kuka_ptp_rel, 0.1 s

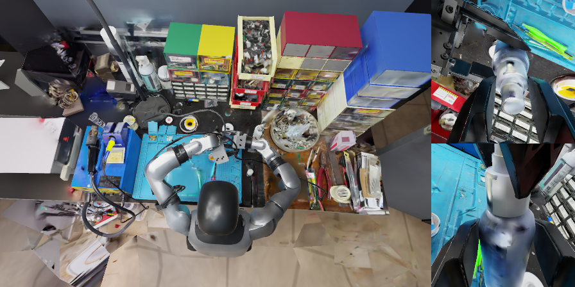R joints -72 -52 64 19 51 -23 40, 346 6 99, 20 96 -21, 88 -9 46, 43. L joints -131 51 -96 0 -10 -7 -64, 324 14 140, 43 -19 -88, -25 92 -31, 28. Camera -30 11 1007, 36 2 -93, 5 -100 0

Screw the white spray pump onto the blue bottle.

R: PTP_REL {A1 0.06, A2 -0.04, A3 0.07, A4 -0.05, A5 0.04, A6 -0.10, A7 -0.10}
R: GRIP(25.7)
L: PTP_REL {A1 0.05, A2 -0.99, A3 0.47, A4 3.37, A5 3.51, A6 -9.73, A7 1.05}
L: GRIP(22.3)
